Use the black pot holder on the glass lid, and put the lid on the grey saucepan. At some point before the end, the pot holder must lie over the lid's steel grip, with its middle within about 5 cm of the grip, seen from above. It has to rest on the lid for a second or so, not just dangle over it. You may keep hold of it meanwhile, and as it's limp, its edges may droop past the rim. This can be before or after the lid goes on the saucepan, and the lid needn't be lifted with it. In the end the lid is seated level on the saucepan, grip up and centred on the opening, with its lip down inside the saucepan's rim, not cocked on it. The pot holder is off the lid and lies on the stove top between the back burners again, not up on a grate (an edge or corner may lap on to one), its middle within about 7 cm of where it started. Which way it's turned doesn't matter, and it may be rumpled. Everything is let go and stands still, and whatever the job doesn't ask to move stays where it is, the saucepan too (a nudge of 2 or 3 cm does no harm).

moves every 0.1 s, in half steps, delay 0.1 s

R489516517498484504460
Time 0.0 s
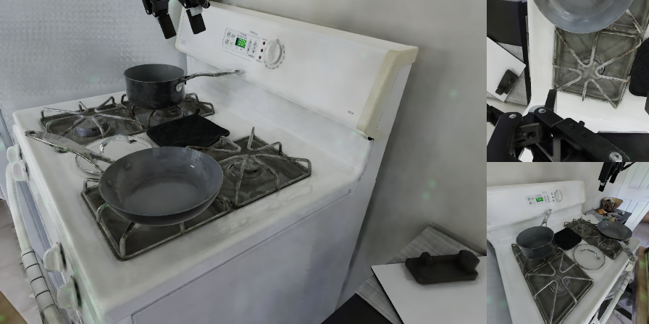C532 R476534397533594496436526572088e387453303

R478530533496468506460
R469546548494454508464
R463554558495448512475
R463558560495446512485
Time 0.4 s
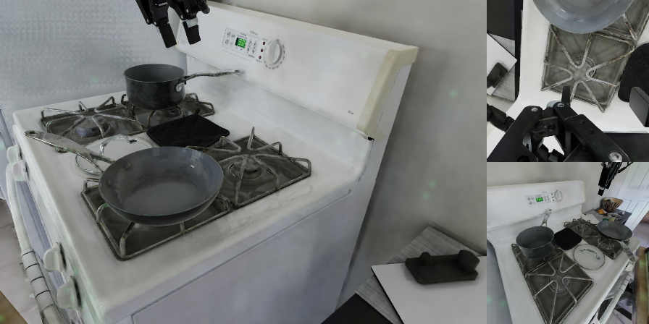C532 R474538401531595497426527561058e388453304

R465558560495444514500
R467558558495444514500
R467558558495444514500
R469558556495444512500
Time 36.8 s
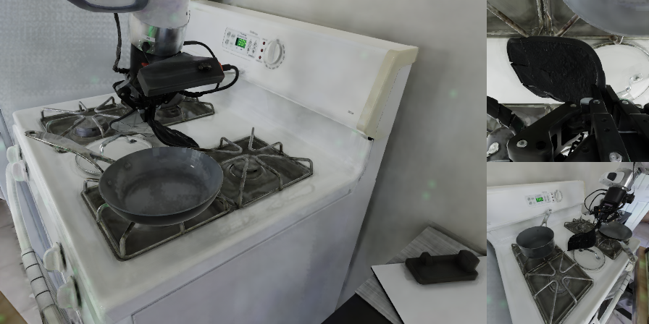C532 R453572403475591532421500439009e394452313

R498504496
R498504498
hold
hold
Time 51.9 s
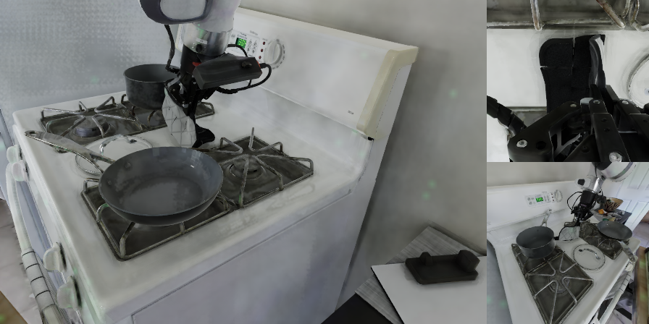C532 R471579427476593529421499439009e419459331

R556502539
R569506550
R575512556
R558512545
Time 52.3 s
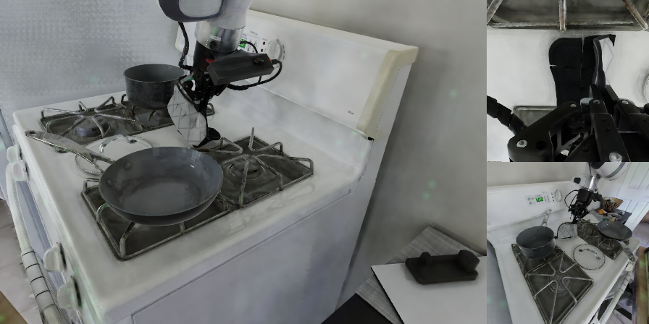C532 R478578431477593530421500439009e423461333

R524514533488502493491
R491518521477502483491
R450516507467500474491
R422514500462500470491
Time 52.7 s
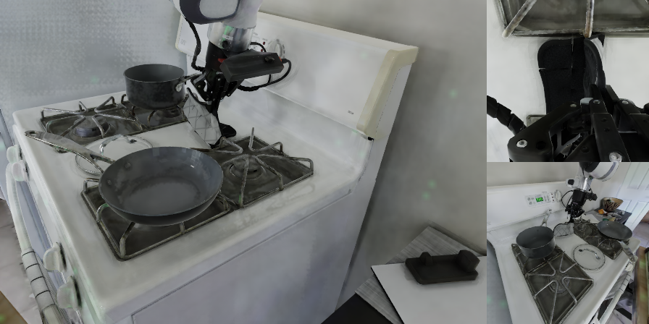C532 R482581435480595523421498439009e428464337

R438506497473500475491
R437510477477502477491
R438514455477502475491
R445514451479502479491
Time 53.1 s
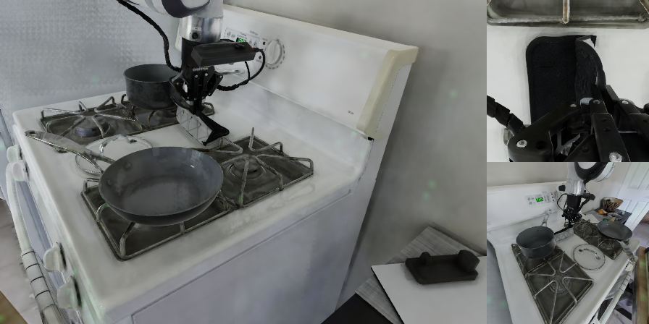C532 R472584437492599507421498438009e423464341

R439526449487502485491
R443534449495502490491
R453540448500502494491
R468530458
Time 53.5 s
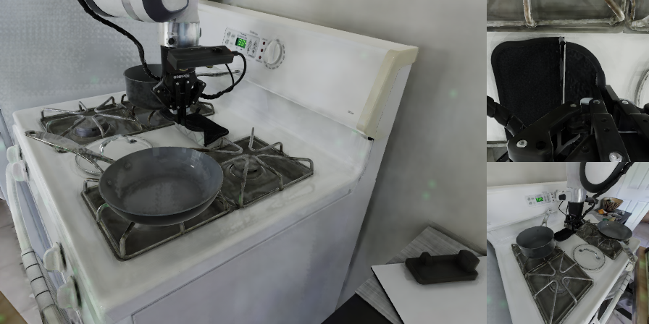C532 R463590431497600498421497439009e419463340

R476528467504500494491
R483524477504500494491
R485524481504500494491
R485522483504500496491
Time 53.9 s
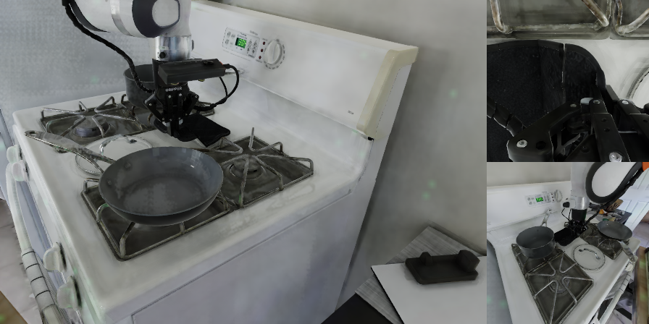C532 R460595427498600498421497439009e419462340

R487520487504500496491
R489518491504500496491
R492518492504500496491
R492520494504500496491
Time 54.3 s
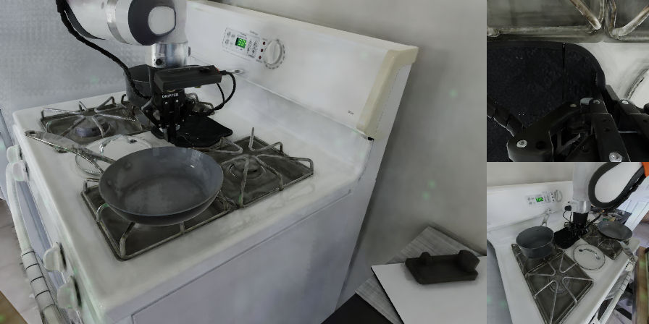C532 R459597426498600498421497439009e419462340

R492522494504500496491
R494518496
R494514498
R496508498
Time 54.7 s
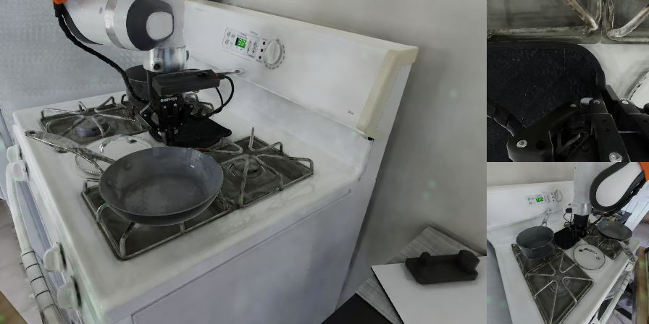C532 R458599425498600498421497439009e419463341

R498506500
R498506500
R498504500
R498504498
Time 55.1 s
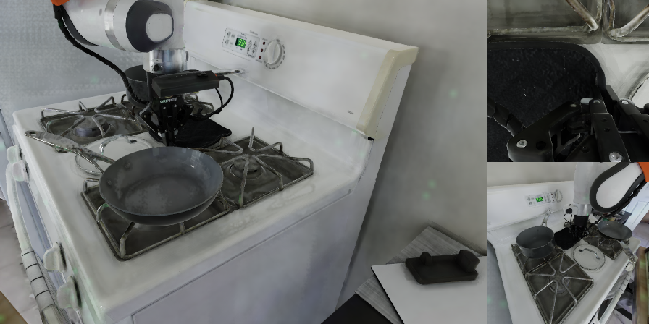C532 R458600425499600499421498439009e419463341

hold
hold
R500496498
R500496498
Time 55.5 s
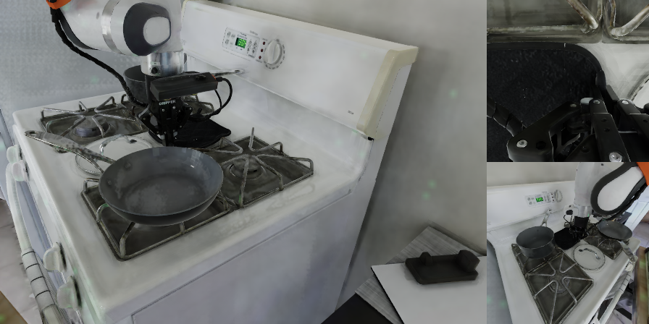C532 R458601425500600499421499439009e418463341

R500494498
R500494498
R500496498
R500496498
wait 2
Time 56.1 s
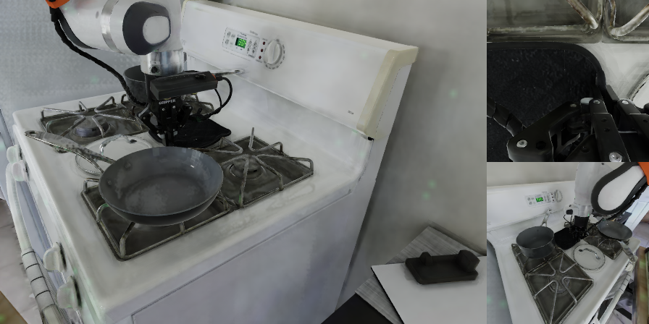C532 R458600425500600500421500439009e418462341

hold
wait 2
R500482498500500500540
R500462498500500500540
R498444498500516500538
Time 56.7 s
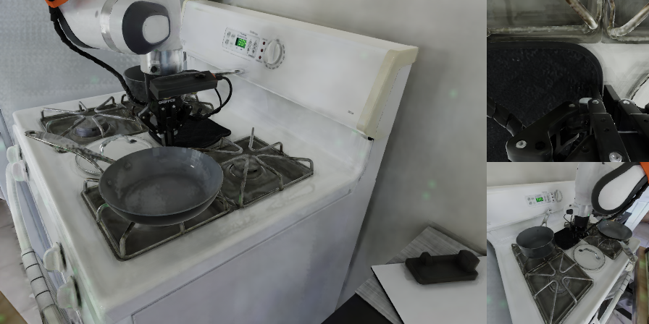C532 R458599425500600500421500439021e417462340

R496432496498532502527
R490428495498546502517
R484430493500552504508
R474434493500554504500
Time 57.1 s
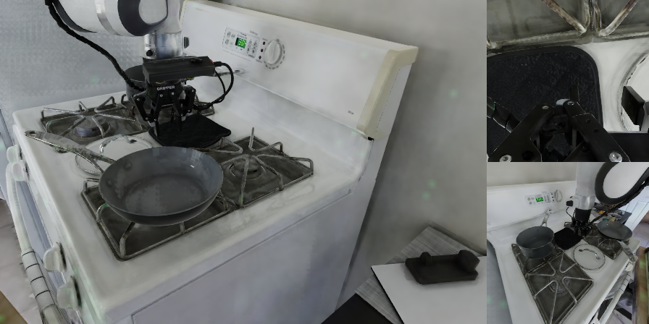C532 R459591424502600500413501452048e414459336

R465438490500556506500
R457446484500556506500
R451450481500556506500
R443458477500556506500
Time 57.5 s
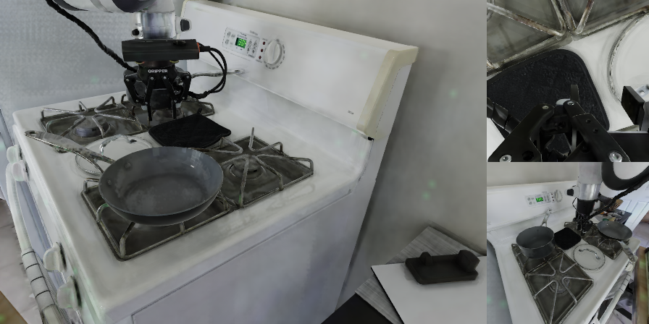C532 R456582423502600500403502477048e409457331

R437464475500556506500
R432472472500556504500
R430478472500556504500
R426484470500556504500
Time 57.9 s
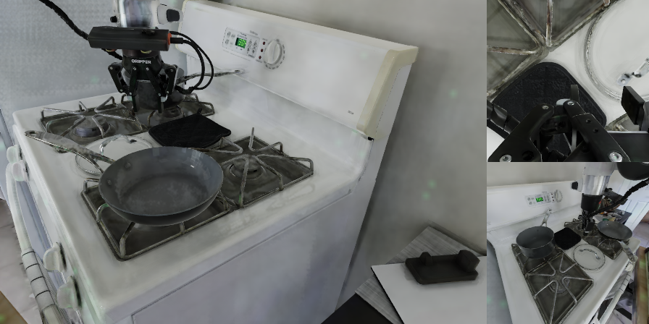C532 R448577420502600500400502509048e404454324

R426488470500556506500
R443492477500540506500
R449492479500536506500
R453492483500534504500
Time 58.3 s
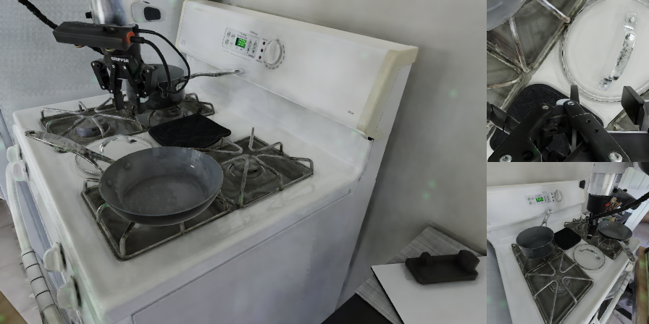C532 R441576416502600500405502530048e399453320

R453494484500534504500
R459494488500524504500
R461494490500520506500
R466494492500518506500
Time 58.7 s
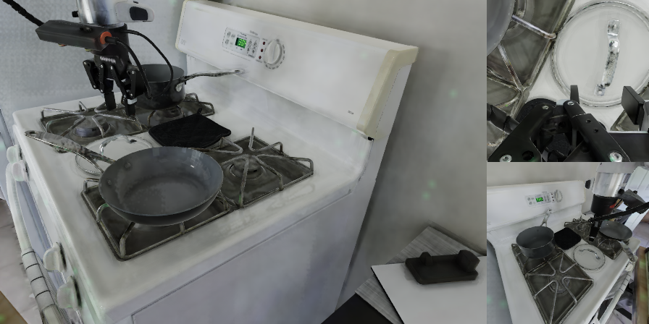C532 R437575414502600499410502544048e397453316

R466494494500520506500
R466494494500518506500
R466494494500518504500
R466494494500518504500
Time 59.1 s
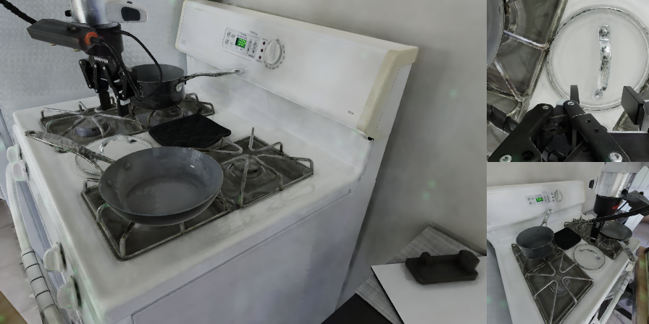C532 R434575412502600500415502553048e395452314

R470494496500514504500
R474494499500508506500
R480494501500504506500
R482496503
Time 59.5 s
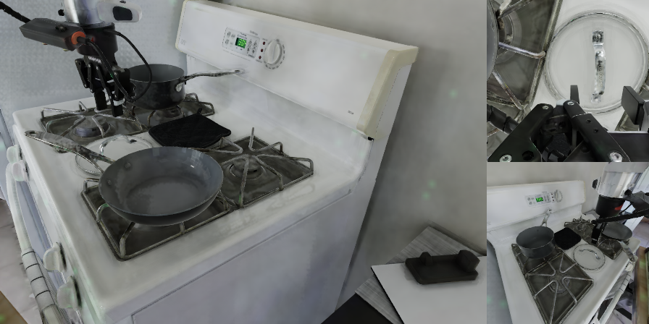C532 R432575412502600500418502557048e394452313

R484496503
R484496503
R486496503
R490496503
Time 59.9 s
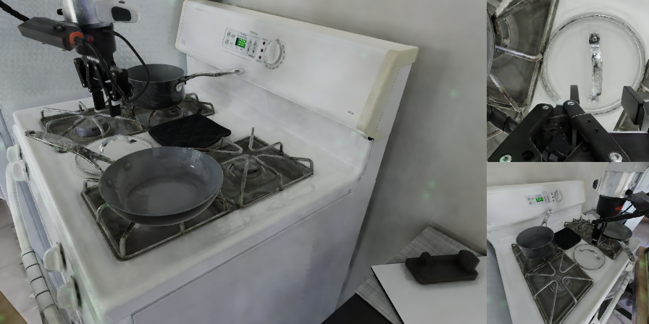C532 R431575412501600500419500558048e393452313

R496496502
R502498504
R504498504
R504500504
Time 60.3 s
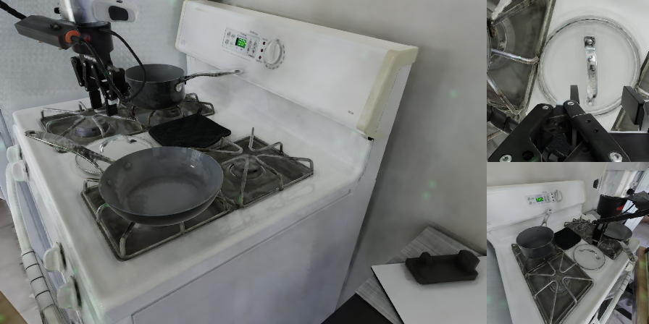C532 R429574412500600500419500558048e393452312

R504500502
R504502502
R504502502
hold
hold
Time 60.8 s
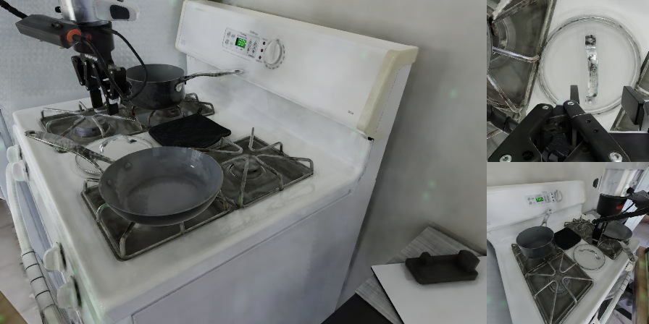C532 R430574412500600500418500558048e393452313

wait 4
R496532506500498500500
R493558510500494500500
R491576513500492500500
R495570512502494498500
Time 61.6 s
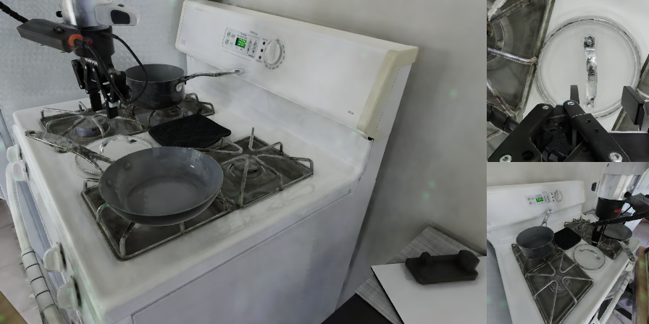C532 R429577412499600499418499557048e394453315

R500566508502494496500
R506556504504496496500
R508548502504496494500
R508542500504496494500
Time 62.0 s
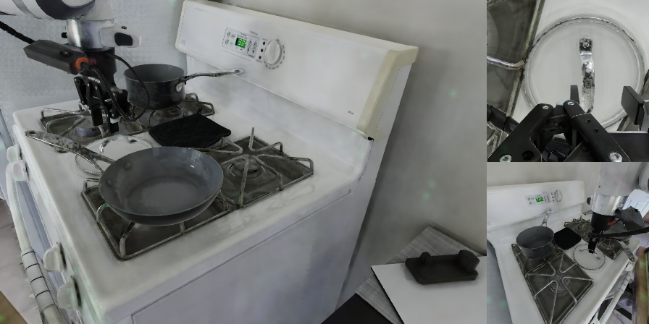C532 R427587414497600499417498555048e399453322

R508536500504496494500
R508532500504496494500
R508528498504498494500
R506526498502498494500
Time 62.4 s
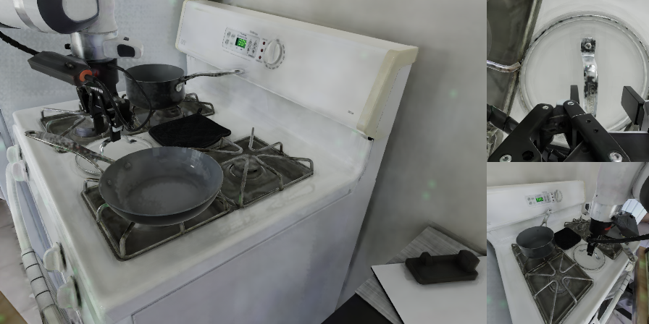C532 R428591414497600499416498555048e401454325

R506526498502498494500
R506524498504498492500
R506518500504498492500
R506512498504500494500
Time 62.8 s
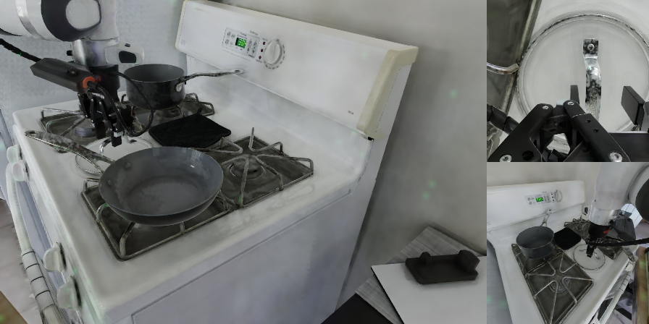C532 R428594414497600498415498553048e402455327

R506506498504500494500
R506504498504500494500
R504504498504500494500
R504504498504500494500
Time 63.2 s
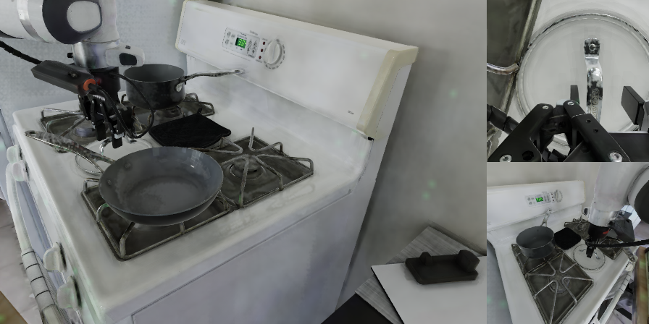C532 R428595414497600499415498553048e403455327

R504504496502502494500
R502502496
hold
hold
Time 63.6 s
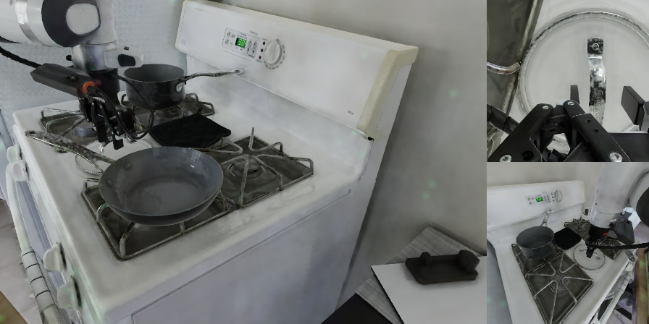C532 R428596414499600499416500553048e403455327

hold
hold
hold
hold
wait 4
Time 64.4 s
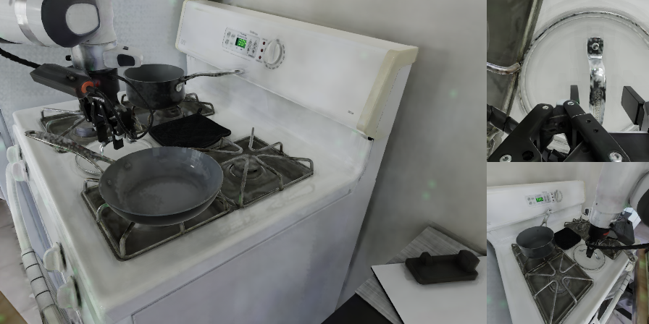C532 R428595414500600500416500554048e403455327

hold
hold
hold
R498500498500500500460
R498500498500500500460
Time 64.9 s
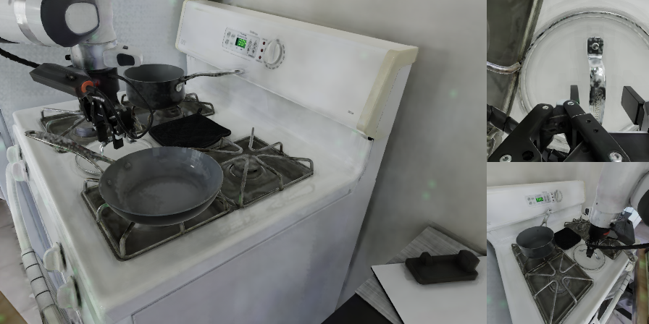C532 R428595414500600500416500554047e402455327

R500500498500500500460
R500500500500500500466
R500500500500500500476
R500500502500500500484
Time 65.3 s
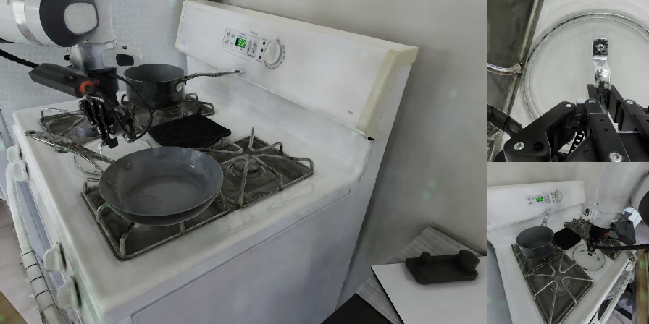C532 R428595414500600500416500554016e402455326

R500500502500500500484
R500500502500500500484
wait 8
R502452502
R502404504
R503358512
R501326518
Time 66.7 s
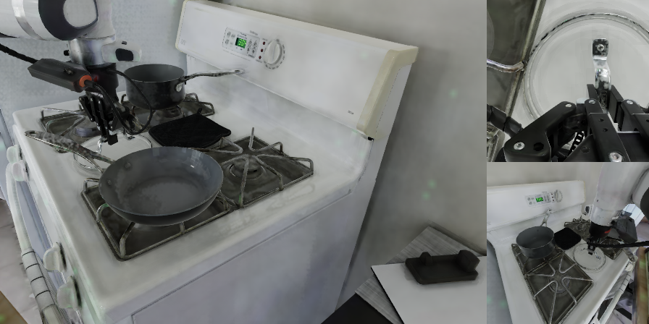C532 R429591414501600499416501554016e400454324

R498318528
R498322536504496504490
R502348566502496506490
R507372594502496508490
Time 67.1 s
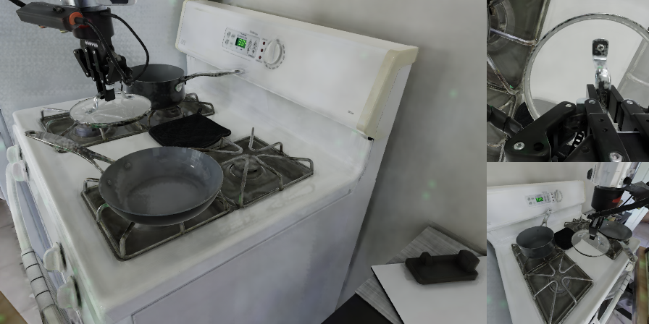C532 R430566418503600499416503555016e394453315

R510416610500496508490
R512454618499498510490
R514484619496498508490
R513500595494498506490
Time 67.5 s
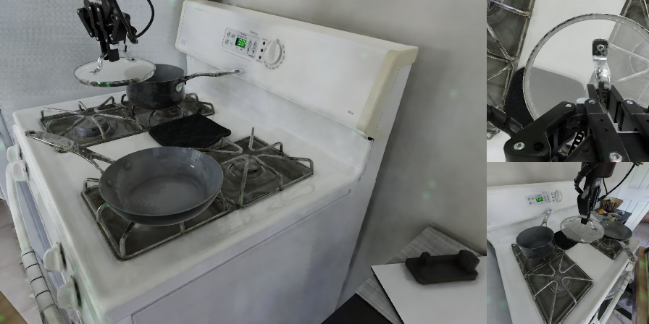C532 R431551430503600502416501554016e396453318

R513506597494498506490
R513502599496498506490
R514498609
R511498592
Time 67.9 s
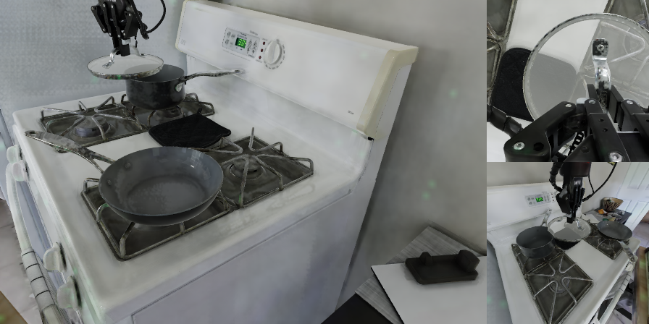C532 R433551444501600501416501554016e403456330

R511498596
R513500599
R516498605
R513500593
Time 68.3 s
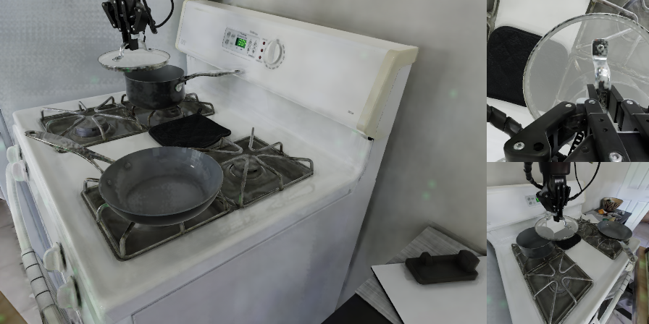C532 R435551456502600501415501553016e409460339

R513502585
R512502577
R510500570
R509500562
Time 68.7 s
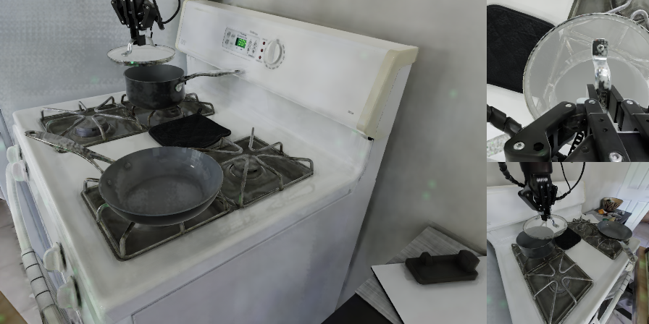C532 R436551465501600501415501553016e412464347

R509502552
R508502544
R508502538
R508502534
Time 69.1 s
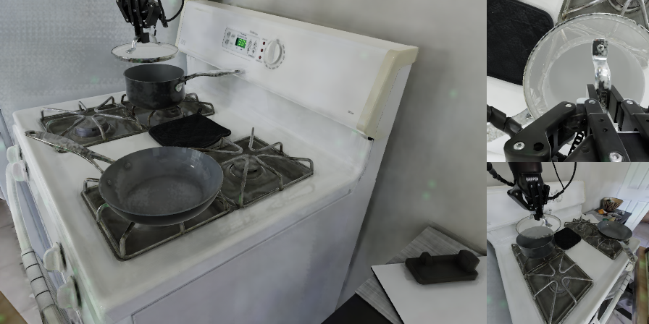C532 R437551471501600501415500553016e415468352

R508502534
R508502532
R505502528
R505502520
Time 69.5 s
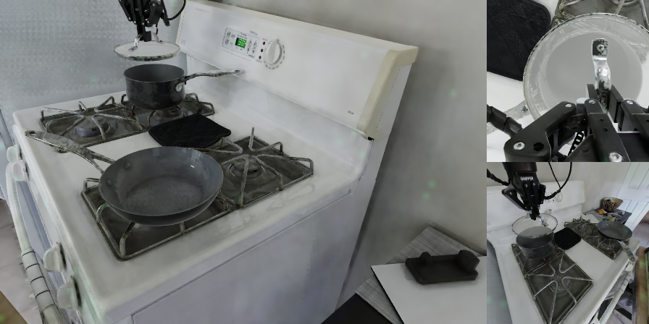C532 R437551474501600501415500553016e416471355

R505504514
R505504510
R504502508
R504502508
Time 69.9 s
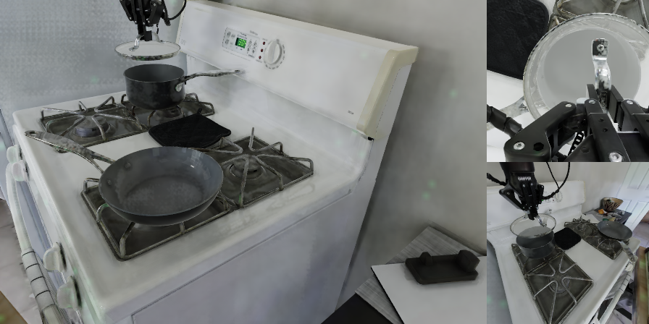C532 R437551475501600500416500553016e416472357

R504502508
R502504506
R500502504
hold
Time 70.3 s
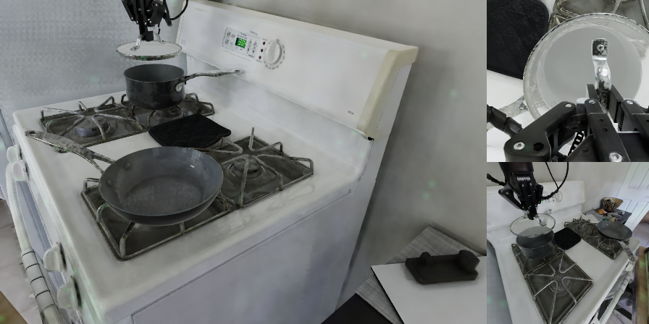C532 R438551476500600500416500554016e417473358

hold
hold
hold
hold
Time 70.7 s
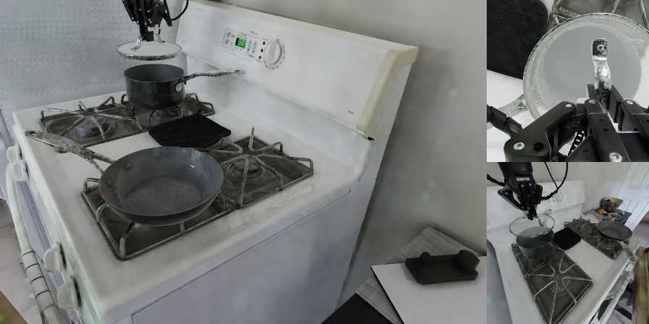C532 R438551476499600500416500554016e417473358

hold
hold
hold
hold
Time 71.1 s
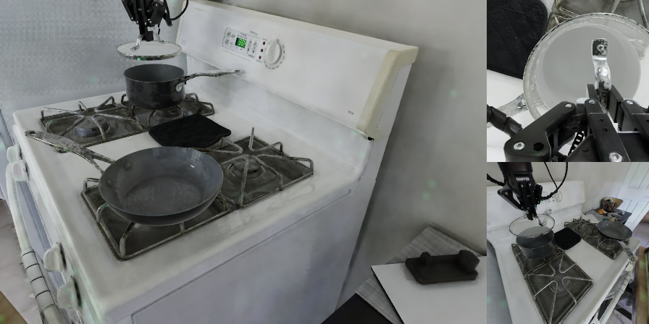C532 R438551476499600500415500553016e417473358

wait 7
R504520504
R505538510
R507550516
R507546520
R507546524
R507542522
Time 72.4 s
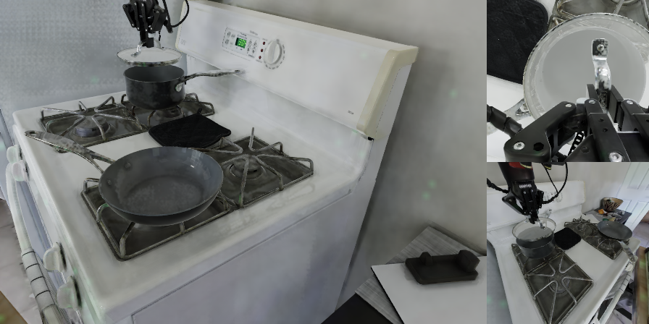C532 R438556476498600498415500553016e418474359

R509538522
R509534520
R509532518
R511532517
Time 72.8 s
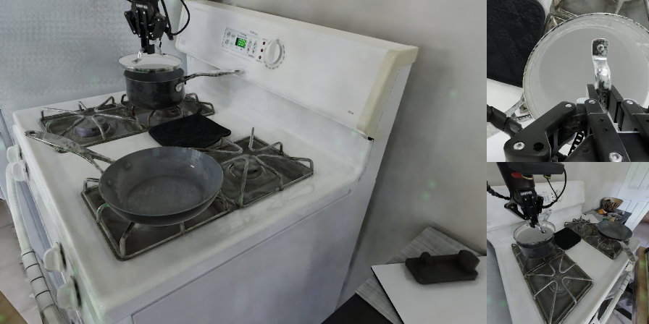C532 R438560477498600498415499553016e418476360

R511532517504500496490
R511530517504500496490
R511524515504500496490
R511520515504500494490
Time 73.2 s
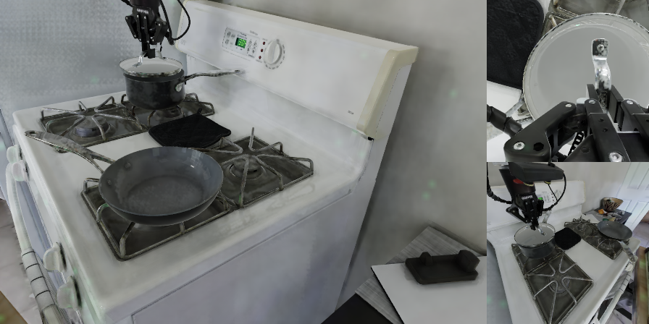C532 R438562477497600498415499553016e419476361

R511514515504500494490
R509512516504502494490
R509512516
R509512516
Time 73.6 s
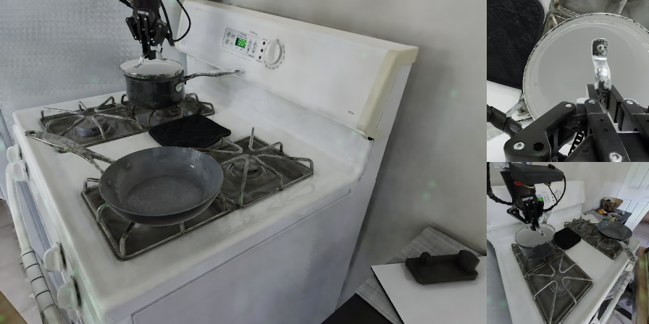C532 R438563477498600499415499553016e419477361

R507512512
R502510508
R498506506
hold
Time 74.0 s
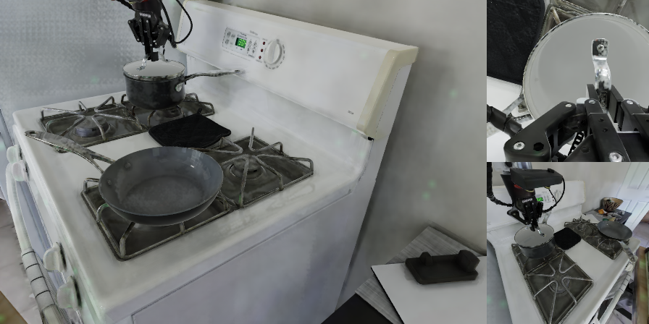C532 R439565479500600500415500553016e419477362

hold
R500496500
R502496500
R502496500
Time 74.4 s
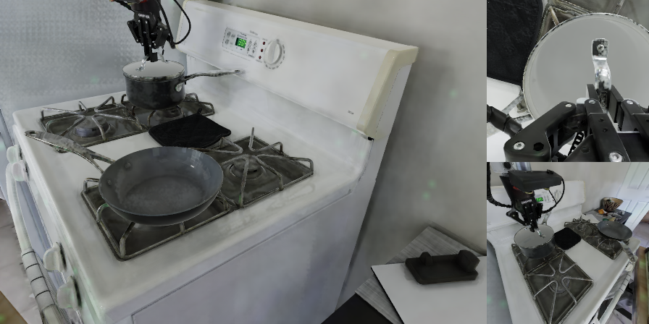C532 R439565479500600500416500554016e418477362

R502496500
R500496500
R500496500
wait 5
R500502498
R500504498
R500508498
R500510498
R500514498
R500516498
R500520498
R500522498
R500520498
R500516500
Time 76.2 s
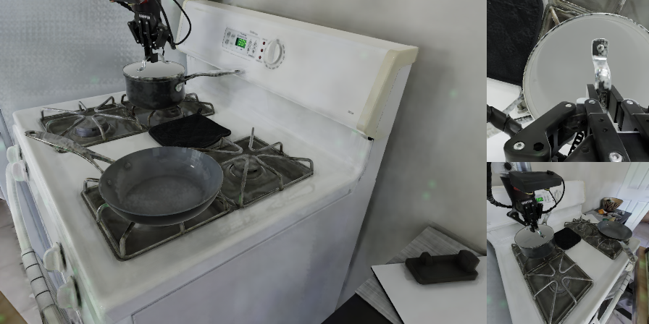C532 R439566479500600499416500554016e419477362

R502514502
R502512502
R502512502
R502510502
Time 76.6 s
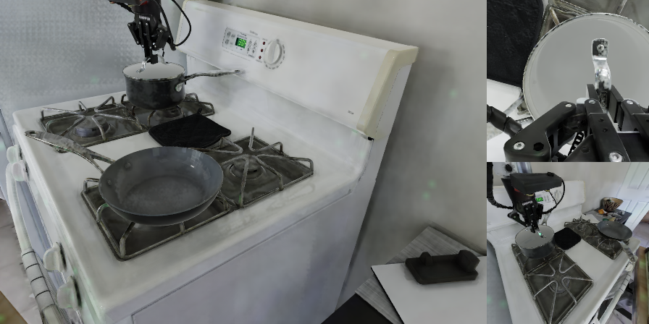C532 R439566479500600499416500554016e419477362

R500508502
R500504500
R500504500
R500504500
R500504500
R500504500
R500504500
R500504500
R500504500
R500504498
R500502498500498502533
